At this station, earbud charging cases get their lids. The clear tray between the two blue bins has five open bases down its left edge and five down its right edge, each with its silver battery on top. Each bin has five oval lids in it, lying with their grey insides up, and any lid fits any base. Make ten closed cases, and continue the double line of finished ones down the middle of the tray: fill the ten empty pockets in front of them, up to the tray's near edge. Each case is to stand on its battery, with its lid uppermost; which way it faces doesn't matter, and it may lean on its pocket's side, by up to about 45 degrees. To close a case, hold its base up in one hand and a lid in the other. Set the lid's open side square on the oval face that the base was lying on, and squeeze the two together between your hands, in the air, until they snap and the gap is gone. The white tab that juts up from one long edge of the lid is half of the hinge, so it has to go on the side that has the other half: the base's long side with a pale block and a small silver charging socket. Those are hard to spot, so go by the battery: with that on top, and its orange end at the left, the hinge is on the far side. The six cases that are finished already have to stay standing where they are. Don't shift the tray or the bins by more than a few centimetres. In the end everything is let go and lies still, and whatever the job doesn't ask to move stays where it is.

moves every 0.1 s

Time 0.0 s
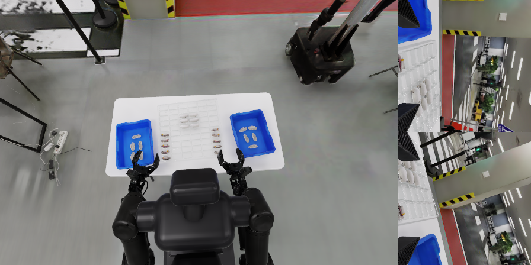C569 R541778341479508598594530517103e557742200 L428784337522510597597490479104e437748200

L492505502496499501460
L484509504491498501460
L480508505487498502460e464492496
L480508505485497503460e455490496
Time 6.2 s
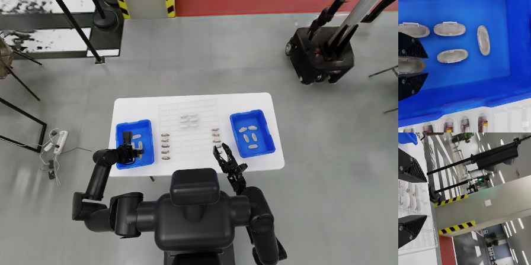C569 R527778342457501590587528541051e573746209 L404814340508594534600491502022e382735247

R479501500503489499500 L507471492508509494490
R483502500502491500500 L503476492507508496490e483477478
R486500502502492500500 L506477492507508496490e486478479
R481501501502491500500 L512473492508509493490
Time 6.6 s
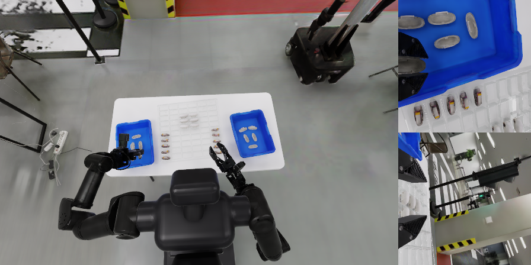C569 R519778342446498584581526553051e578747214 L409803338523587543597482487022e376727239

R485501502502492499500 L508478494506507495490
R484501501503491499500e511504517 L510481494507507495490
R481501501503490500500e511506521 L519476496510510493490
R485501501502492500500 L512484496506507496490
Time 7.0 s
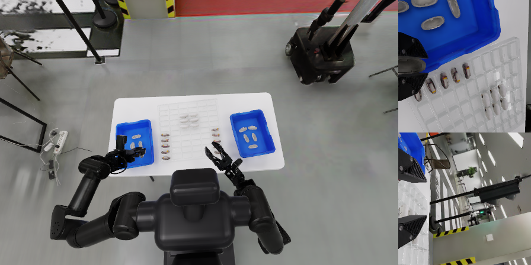C569 R513778342436496576574524563051e581750221 L415793337536579550593475471022e374722231

R484500501503492499500 L512488497506507495490
R480500501503489499500 L517484500510510492490
R477500502503487499500 L520486499511511491490
R478501503504488499500 L520489499510511490490
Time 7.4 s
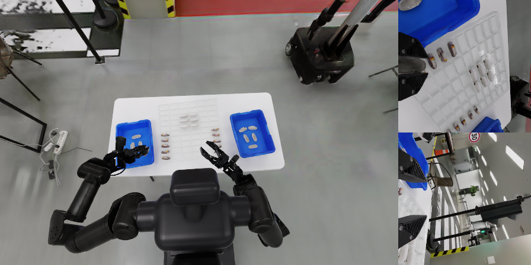C569 R504778342424493565563520575051e582752228 L423785338554565553583470452022e374721227

R477501503504488500500 L521491500510511490490
R477501502504488500500 L520493501510511491490
R477499503504488500500 L522494501510511490490
R476499503504488500500 L521492503511511490490
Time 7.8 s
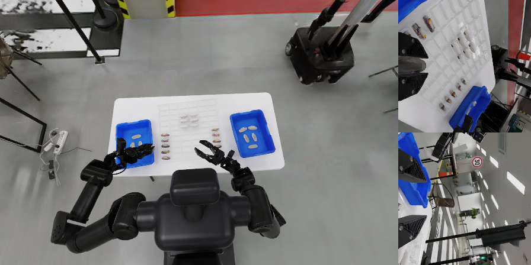C569 R495779342414490550548516586051e580755238 L433781338572547550567469433022e376724227

R475499503504488500500 L522493504511511490490
R475499502503488500500 L522492505511511490490
R476498502504488500500 L523492506511511490490
R475498503504488500500 L523491507511511490490
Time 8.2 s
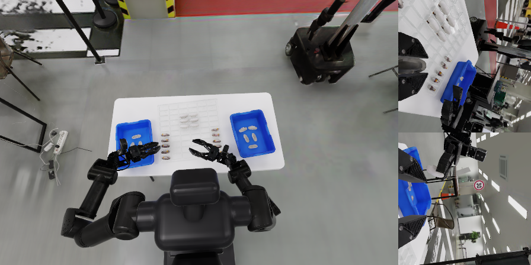C569 R485779342406488533532511594051e577758249 L443777338587528541548473417022e380732232

R475499503504488500500 L523491507511511490490
R475498502504488500500 L523491508512511490490
R475498502503488500500 L524491508512510489490
R475497502503488500500 L525491508511510489490
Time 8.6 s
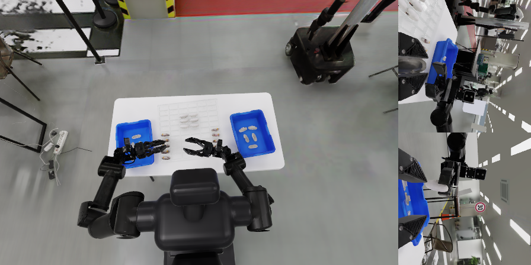C569 R476779342402487515514506599051e571759261 L453773339596508527528483406022e388742241

R477498502504489500500 L523492508510510490490
R480498502503491500500 L519493508509508492490
R484498502502492500500e493495526 L515494507507506493490
R491498501502496500500e500495518 L509497506504502496490
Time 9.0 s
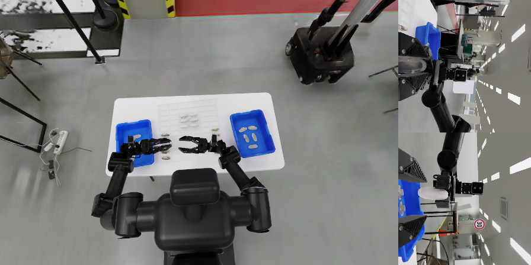C569 R468777342401486503502502600051e566758271 L460771340599496515515492401022e397749250

R492501499502496499500 L507498506503502497490
R493502499501495499500 L508498504504503496490
R491499501501495500500 L509497505504503496490
R490497501501496501500 L508497504503503496490
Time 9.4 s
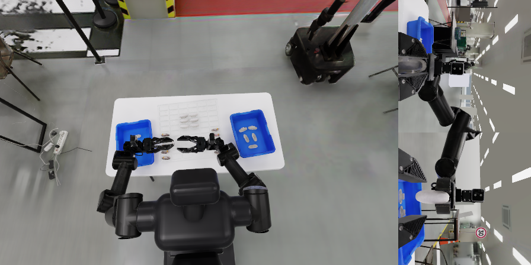C569 R466778342401487496496501600051e564757275 L463770340599491509508497400022e401751255

R493498500 L505497504503502497490
R493498500501498500500e501496511 L506498504
R492499499e501495512 L507498504501500498490
R495502499 L506499503
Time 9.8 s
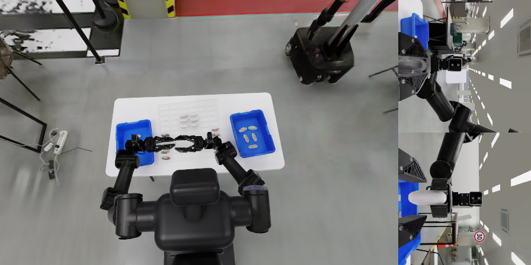C569 R463777341401487494494500600051e563756279 L465770341599488506506499400022e403752258

R499502500 L503499503
L501499503
L501499503
L501499503
L501499503
L501499502
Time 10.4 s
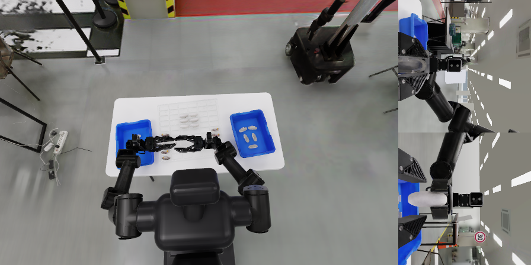C569 R462777341401487493493500600051e563756279 L466769341599488506506500400022e404752258

hold
hold
hold
hold
R502498501500499500460
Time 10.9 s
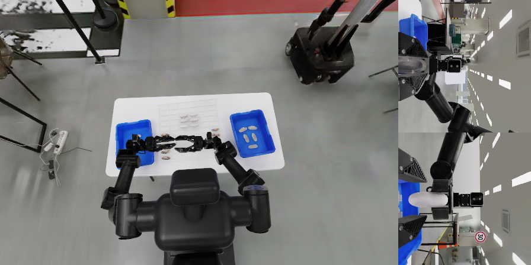C569 R463777342401487493493500600046e563756279 L466769342599487506506500400022e404752258

R503497501500499500460
R502498501500500500460
R501498500500500500478
R500498500500500500479
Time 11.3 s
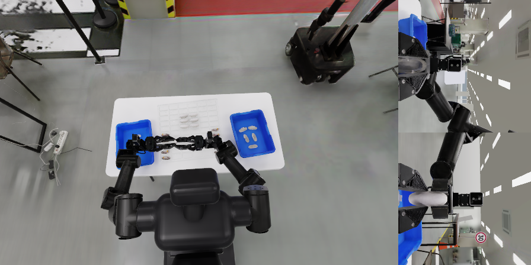C569 R463777342401488493493500600022e564755279 L466769342599487507506500400022e404752258

R500499499500500501479
hold
R501499500 L498501500500500501514
R502499500 L496502500500500502512
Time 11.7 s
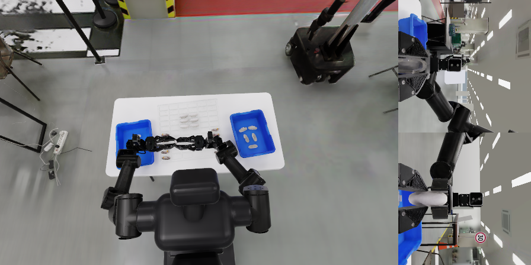C569 R464777342401487493493500600022e564755279 L466769341599488506506499400027e403752258

R510502501 L489504500500500508509
R518505500500500499490 L484506500499500514500
R527511501500500497490e517496501 L480509499499500518500
R530513501500500497490 L479512499499500519500
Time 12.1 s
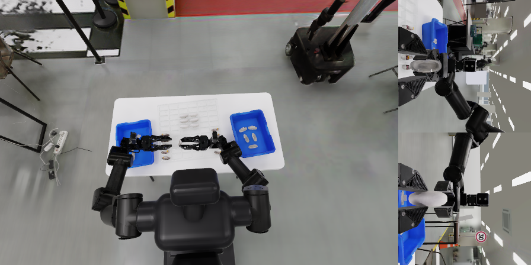C569 R472779343401488493493500600022e568755279 L459773342599509507507499400033e395747256

R529515500501500496490 L480515499499500519500
R530515501501500496490 L482518500499500520500
R530515501500500496490 L485520499499500520500
R529516501500500496490 L487521499499500519500
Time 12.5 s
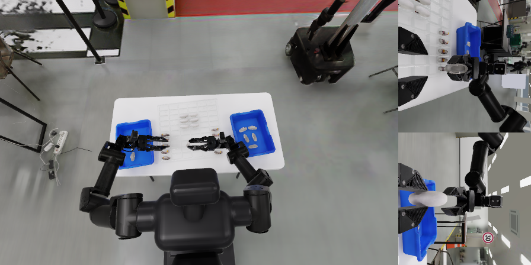C569 R484785343400494492492499600022e573753279 L452782342593537507508498400033e386739255

R524513501500500496490 L490521500499500519500
R520511502500501496490 L491522502499500520500
R515508501500500496490 L493521502500501520500
R512507500500500497490 L495522502499501519500
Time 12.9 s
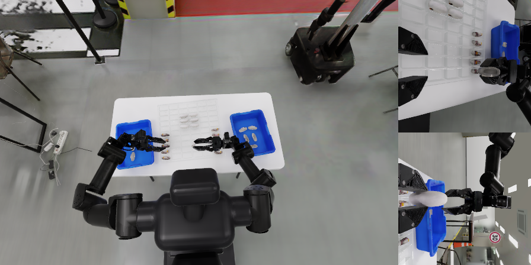C569 R491789344400499493493500600022e576752279 L447792342578563506510498400033e382734257

R506504499 L496522501499501519500
R502501499 L496522501499500519500
L497521501499500519500
L499522501499501519500
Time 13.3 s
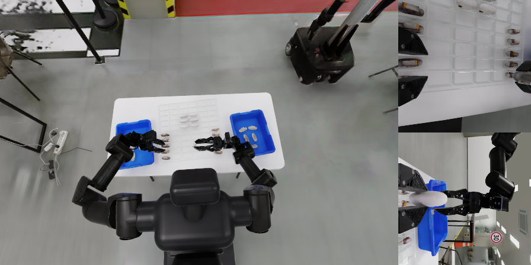C569 R492789343400500493493499600022e577752279 L443803343556583505511498401033e382733261

L501522502500501519500
L502522501499501518500
L503521500499501517500
L504518500499501515500
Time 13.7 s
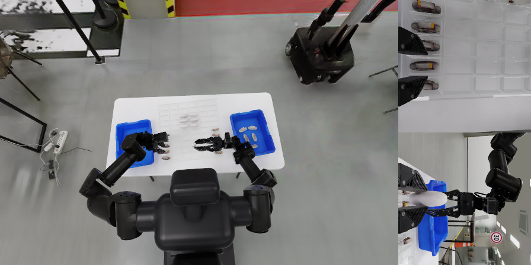C569 R492789343400500493493500600022e577752279 L442813343531595503512499401033e386735268

L505513499499502511500
L503511500499501510500
L500510501499500510500
L503508500500501509500
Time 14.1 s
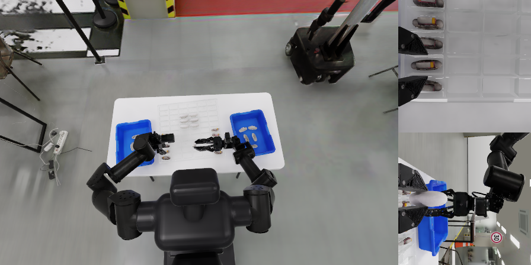C569 R492789343400500493493500600022e577752279 L442817343516599502512500401033e391737274

L502507501500501508500e512506508
L502506500499501505500e510506505
L501506500499500506500
L499506500500499509500
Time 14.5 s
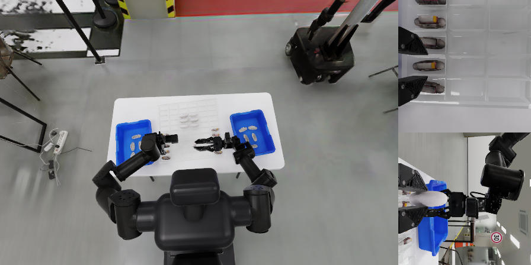C569 R492789343400500493493500600022e577752279 L441820343505600501512500401033e395739277

L503506500500500508500
L503504500499501504500
hold
hold
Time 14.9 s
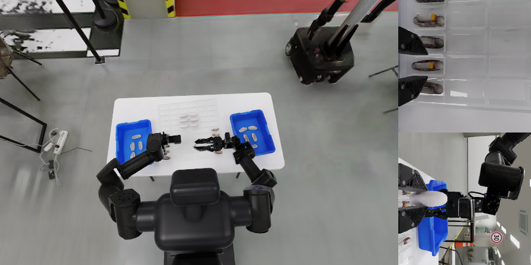C569 R492789343400500493493500600022e577752279 L442821343500600500512500401033e398739280

hold
hold
L500502500500499500486
L498504500500497500486
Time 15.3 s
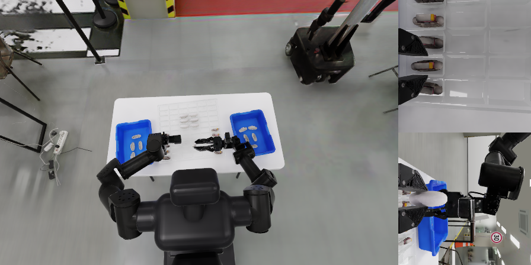C569 R492789343400500493493500600022e577752279 L442821343500600500513500401026e398739280

L498506500500497500489
L499508499
L500506498
L500506498
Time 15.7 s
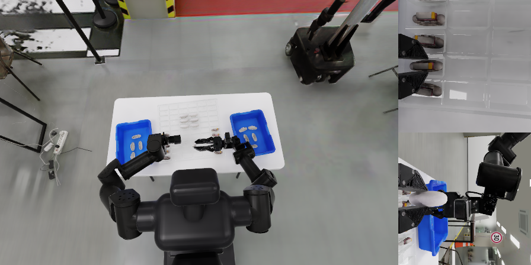C569 R492789343400500493493500600022e577752279 L441824343500600500515500401019e399740280

L501507499
L500507499
L500504499
hold
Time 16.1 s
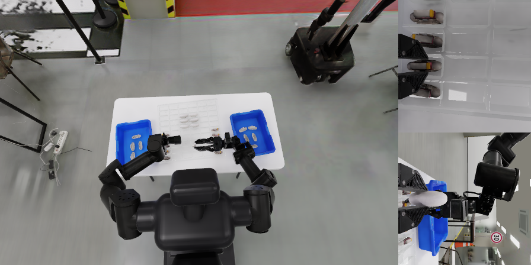C569 R492789343400500493493500600022e577752279 L441825343500600500515500401019e400741280

hold
hold
L501500500500500500482
L500500500500500500482
L500494500500500500489
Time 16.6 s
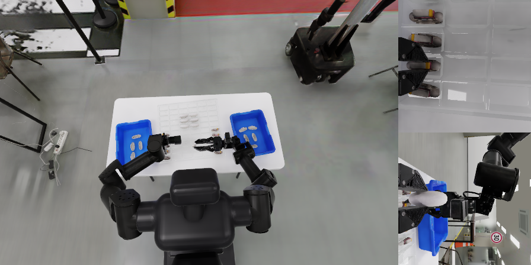C569 R492789343400500493493500600022e577752279 L442825343500600500515500401012e400741280

L500488501500500500489
L501478504501500500489
L501471505
L505467506502501493490
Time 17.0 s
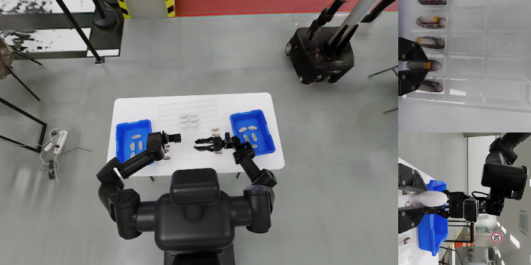C569 R492789343400500493493500600022e577752279 L443817343503600500514499401012e397738280

L507465505502501487490
L508466504502500483490
L513468502503501481490
L515472500503500481490
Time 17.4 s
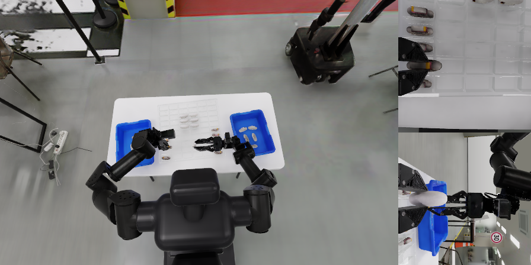C569 R492789343400500493493500600022e577752279 L449803344528596502512499401012e390736274

L516476499502500481490
L516482498502500481490
L514486498502500481490
L514489496501500481490
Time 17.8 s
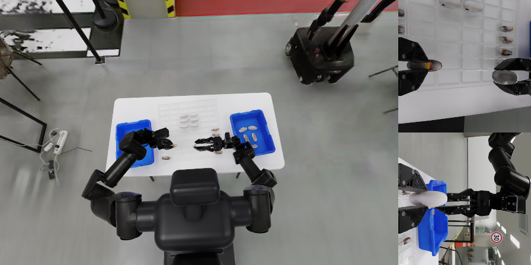C569 R492789343400500493493500600022e577752279 L457795344554584505510499401012e388738265

L513491497501500482490
L516492497501500481490
L517493498501500481490
L516494498501500481490
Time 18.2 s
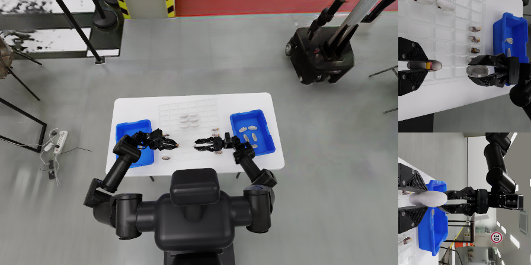C569 R492789343400500493493500600022e577752279 L465791343576565506508499400012e390742259

L517494498501500481490
L517496498501500481490
L519496498501500481490
L519497498500500481490
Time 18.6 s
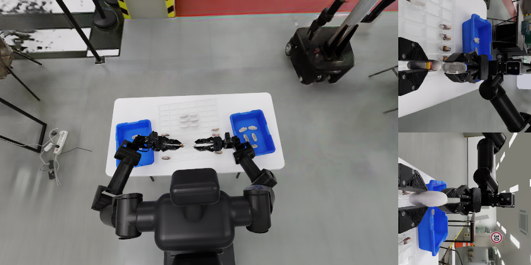C569 R492789343400500493493500600022e577752279 L473788342591541507507500400012e397748256

L517498499500500483490
L511500500500500489490
L509500500501500491490
L509498501501500490490
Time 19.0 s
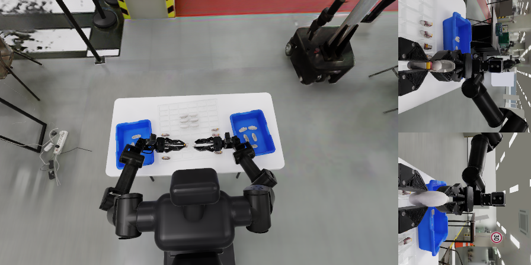C569 R492789343400500493493500600022e577752279 L478787342597524507507500400013e403752256

L509499501500500491490
L508499502501500493490
L506498501501501495490
L506499501500501493490
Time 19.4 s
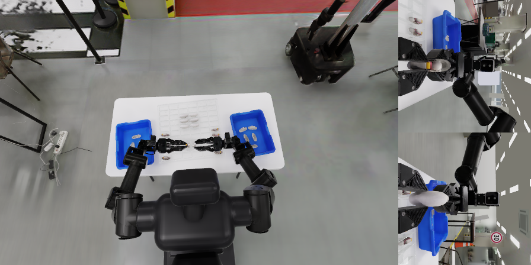C569 R492789343400500493493500600022e577752279 L481787342599513506507500400013e409755258

L507498502501501489490
L507500501501500490490
L504500502500500495490
L500499502
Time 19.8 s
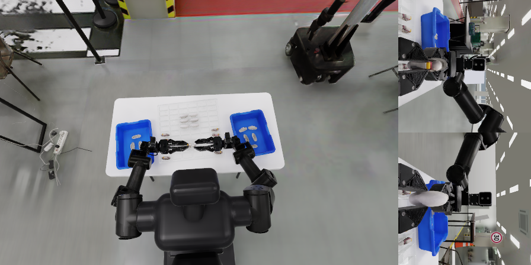C569 R492789343400500493493500600022e577752279 L483787342600502506506500400013e414757261

L500498502
L500498501
L500498501
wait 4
L505500500
L508500501
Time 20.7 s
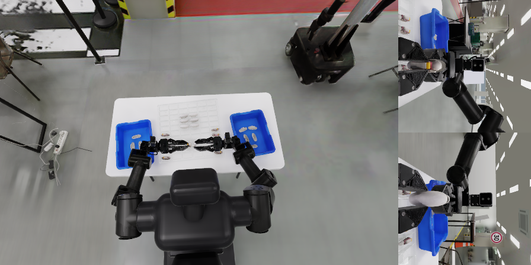C569 R492789343400500493493500600022e577752279 L484787342600502506506500400013e414756261

L510501500
L506501499
R498500499 L506501498
R495499497 L507500497
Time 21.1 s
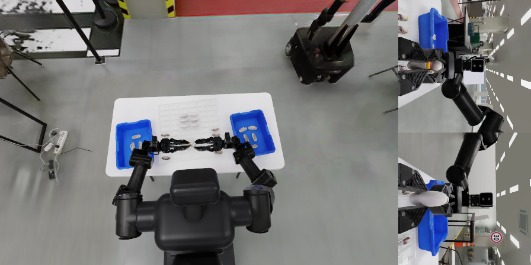C569 R492789343400500493493499600022e577752279 L486786343600502506506501400013e415757261

R493499496 L508500495
R492500494 L508500494
R494501495 L506501495
R494500495 L506501496
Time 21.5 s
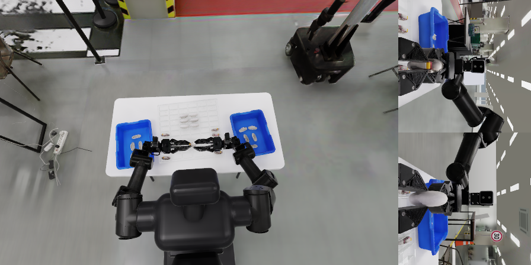C569 R491789343400500494494499600022e578752278 L487786342600502507507500400012e415757260

R494500496 L506500497
R494500496 L506500496
R494500496 L506500496
R494500496 L506500496
R494500496 L506500496
R494500496 L506500496
R494500496 L506500496
R494500496 L506500496
R494500496 L506500496
R494500496 L506500496
R494500496 L506500496
R495500496 L502500496500500500530
R496501496500499499490 L498500496499500501530
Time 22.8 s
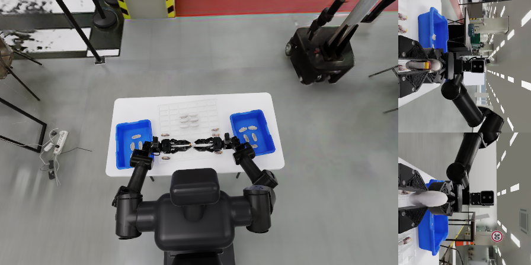C569 R491789342400501494494499600022e578752278 L487786342600503507507500400024e414757259

R502503500500499494490 L485502498496496503524
R511505506501499490490 L472504500493491506509
R514504512502500488490 L467505500491489507500
R510503515502500487490 L467504500490488508500
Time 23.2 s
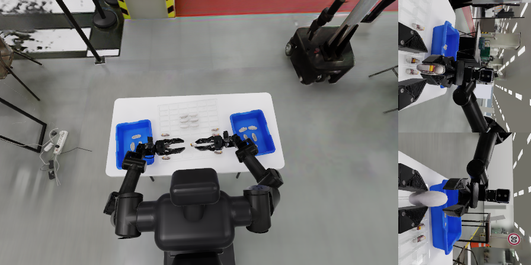C569 R494792345401515493493500600022e584749279 L476787343597512519520491403041e406754251

R507502516502499487490 L467505501490488508500
R505501518502500487490 L467505501490488508500
R504500518502500487490 L467506503490488508500
R503500517502499487490 L467505503491488508500
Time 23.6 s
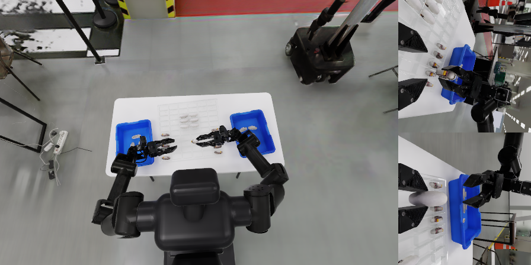C569 R495794351406535493492500600022e588744284 L463788345590526534539480410041e397749242

R502500518502499486490 L467506504490488508500
R501499519502500486490 L468507504490488508500
R501498519502500487490 L468506506491487508500
R500499518502499487490 L468505505490488508500
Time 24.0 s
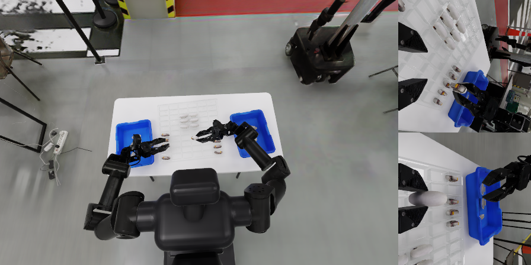C569 R496796358416553493492500600022e589739290 L449791348579541545558473423041e392745237

R500499519502499487490 L467505504490488508500
R498498519502499487490 L466504505491488508500
R494498517502499487490 L467506503490488508500
R493498516502499488490 L467505504491487508500
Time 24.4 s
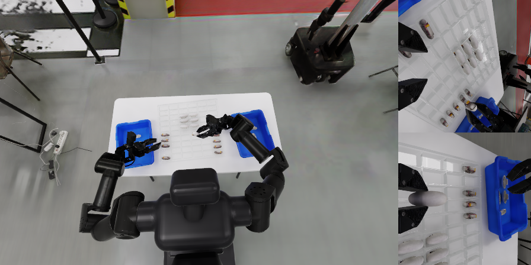C569 R497797365428570494491499600022e586735297 L435793350565557551574470440041e389743237

R494499516501499488490 L467503504491487508500
R495501517501499487490 L467503503491488508500
R495503517502499487490 L467501503492488507500
R495504516502499487490 L467502502491488507500
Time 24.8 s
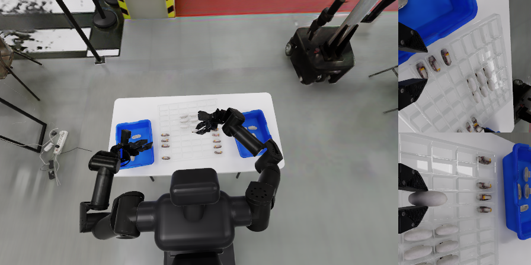C569 R497799372443582496490499600022e579731305 L421796349548571552587472459041e389743239

R496506515501499487490 L468506501491487508500
R496507514501499487490 L470507502492487508500
R497509513501500487490 L475514501491488507500e506505515
R497510512501500487490 L476519502491488507500e507505518
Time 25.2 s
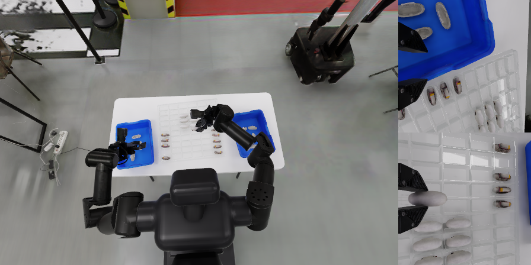C569 R496803377461592497490499600022e569728311 L409801349529583548596479480041e392746245

R497511510501499487490 L480526500490488507500
R497511509501499487490 L487527499491488506500
R497506505501500492490 L495516501495493503500
R497506504501500493490 L497515501495494503500
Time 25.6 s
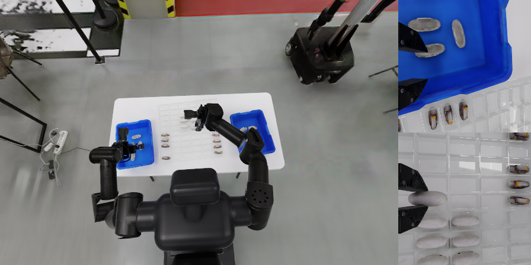C569 R496808380475597498490499599022e559725315 L403809349516589542599485496041e398750251

R500509505500500492490 L493518499494492505500e503500512
R496508502500499492490 L497519498494493503500
R498504503501499495490 L497512500496495502500
R498504502500500495490 L500510500496495503500
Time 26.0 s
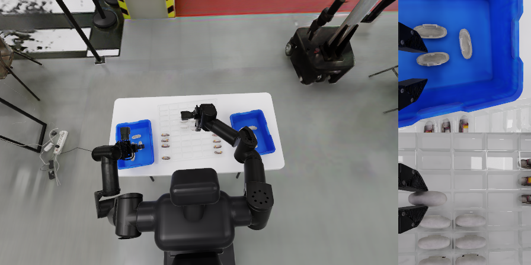C569 R496811381485599499489500599022e552724316 L401815349507593537599490506041e400750255

R499506502500500494490 L498510499495494504500e502499510
R497506501501499494490 L500510498495495502500e502499510
R498505501501500494490 L497509499495495503500
R498503501500500496490 L499507500497496502500
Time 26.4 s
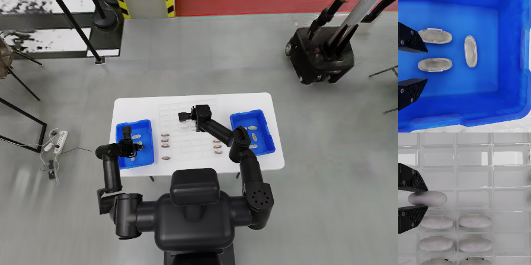C569 R497814381493600499489500599022e545723316 L400819349500595531599495514041e401751259

R497503501500500496490 L502507500497496502500
R500505502501500494490 L498507499495494504500e507501511
R497504500501499494490 L501507500495495502500e505500511
R498501500500500496490 L500505500497497501500
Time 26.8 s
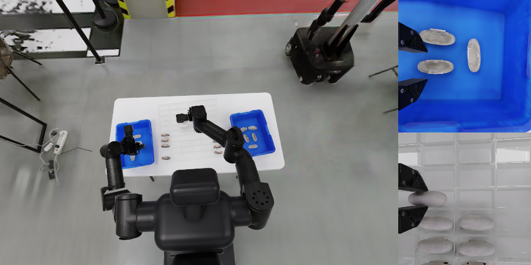C569 R497816381501600500489500599022e539723316 L400821348494596526598500521041e404751263

R498499501 L501502500
R499498503
R498498502
R498498502
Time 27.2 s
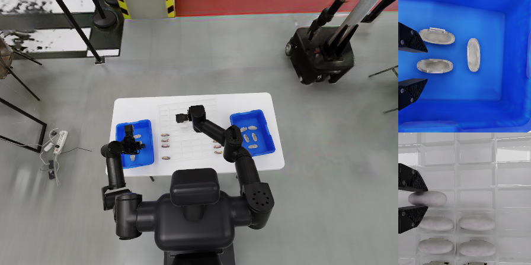C569 R497816381501600500489500599022e538721316 L400821349494597525598500522041e405751264

R498499501
hold
hold
hold
